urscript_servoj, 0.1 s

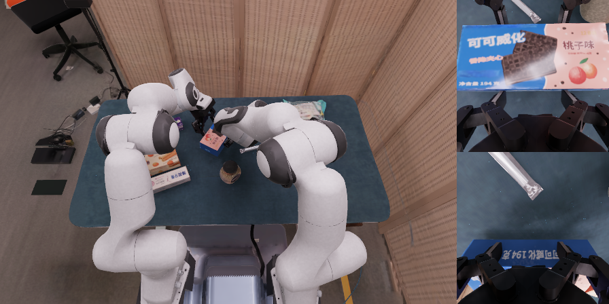R joints 22 29 4 -119 48 162 51, 574 28 59, 17 38 -91, -90 44 1, 85. L joints 5 39 -10 -98 -20 125 80, 625 132 60, -18 -37 -91, -90 44 0, 85. Camera -124 -10 1124, 50 4 -86, 6 -100 -1
servoj([0.3840, 0.5133, 0.0705, -2.0852, 0.8450, 2.8271, 0.8971]) # right
rq_move(0) # right
servoj([0.0895, 0.6834, -0.1807, -1.7020, -0.3418, 2.1800, 1.3999]) # left
rq_move(0) # left

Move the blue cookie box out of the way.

servoj([0.3665, 0.5618, 0.1000, -2.0587, 0.8775, 2.8620, 0.8578]) # right
servoj([0.0885, 0.7173, -0.1858, -1.6996, -0.3478, 2.2033, 1.4097]) # left
